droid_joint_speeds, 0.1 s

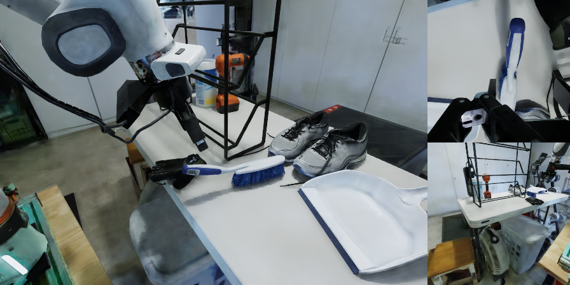R joints -15 -23 -17 -150 -6 148 -3, 422 -246 174, 33 -13 -93, 42 91 2, 67. Camera 144 -593 440, 58 62 -53, 72 -70 -2

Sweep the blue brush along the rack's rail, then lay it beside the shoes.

[-0.01, 0.01, 0.01, 0.00, 0.01, 0.01, -0.01, 0.25]
